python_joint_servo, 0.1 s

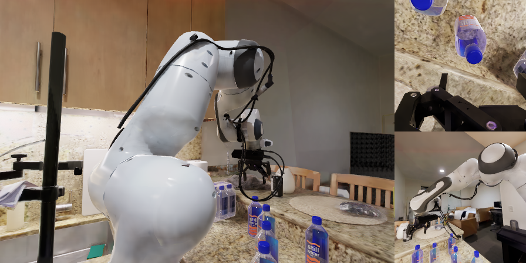R joints 5 24 18 -99 -11 135 15, 671 263 250, 23 6 -97, -26 97 0, 88. Camera -121 -284 452, 63 78 4, 78 -63 1
arm.servo_j([0.092, 0.423, 0.322, -1.719, -0.188, 2.365, 0.263])
arm.gripper.move(0.088)

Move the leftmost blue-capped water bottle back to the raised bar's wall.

arm.servo_j([0.079, 0.379, 0.330, -1.765, -0.169, 2.372, 0.250])
